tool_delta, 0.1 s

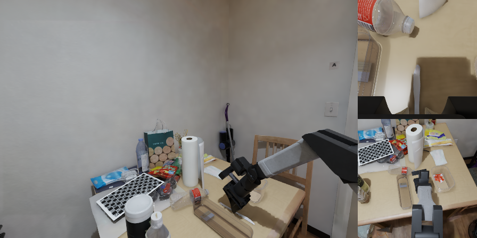R 236 509 576, -37 83 42, 75 0 66, 27. Camera 525, -1 14 99, 100 4 0

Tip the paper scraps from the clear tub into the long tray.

R543501444498511497499
